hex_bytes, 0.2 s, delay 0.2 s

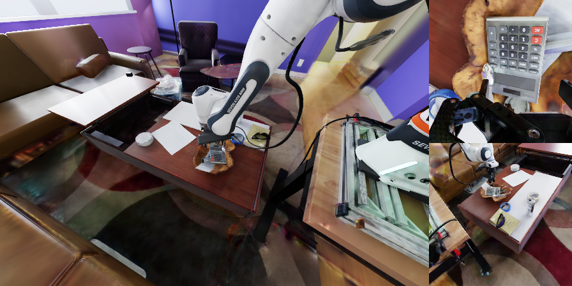R 19 563 458, 18 98 2, -98 18 -11, 90. Camera 686, 3 76 65, 100 -4 0

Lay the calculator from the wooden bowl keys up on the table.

7FD8038B780080080000A
